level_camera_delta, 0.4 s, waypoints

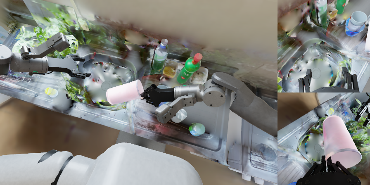R 12 519 152, -85 51 10, -31 -66 69, 3. L -225 499 275, 65 70 30, 43 0 -90, 71. Camera 923, 0 95 31, 100 0 0

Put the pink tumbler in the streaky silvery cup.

R571502514536461424497 L500500500500500500502
